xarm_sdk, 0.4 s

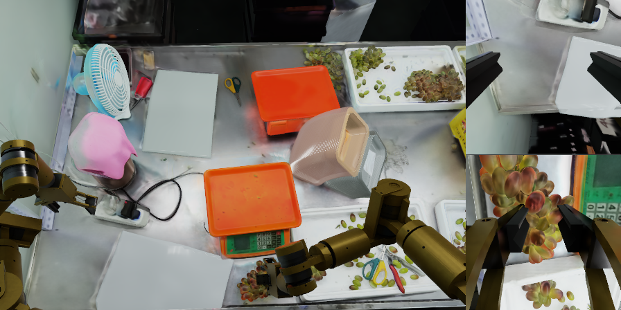R 212 -72 90, 23 12 -97, 96 11 24, 31. L 344 490 234, -1 1 -100, -1 -100 -1, 91. Camera -6 48 1335, 45 0 -89, 4 -100 2
right.set_servo_cartesian([212.4, -72.1, 89.6, 166.0, -5.2, 97.9])
right.set_gripper_position(291)
left.set_servo_cartesian([344.5, 490.0, 233.6, -179.4, 0.5, -0.4])
left.set_gripper_position(849)

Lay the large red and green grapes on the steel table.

right.set_servo_cartesian([212.8, -71.8, 85.4, 165.7, -5.4, 98.1])
right.set_gripper_position(257)
left.set_servo_cartesian([344.6, 490.1, 233.6, -179.3, 0.5, -0.4])
